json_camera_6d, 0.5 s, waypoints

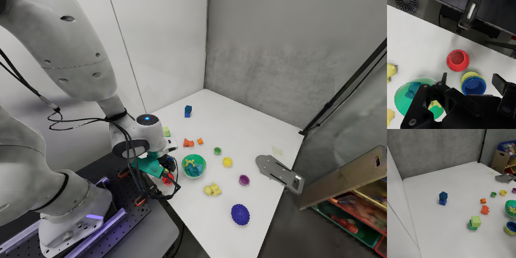R -161 214 636, -2 72 69, -92 -29 27, 87. Camera 734, 2 -72 -69
{"arm": {"position": [-0.161, 0.214, 0.636], "rotation": [-0.394, 0.627, -0.672, -0.919, -0.286, 0.271], "gripper": 0.087}}

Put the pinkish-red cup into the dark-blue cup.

{"arm": {"position": [-0.149, 0.260, 0.667], "rotation": [-0.391, 0.633, -0.668, -0.920, -0.282, 0.272], "gripper": 0.087}}
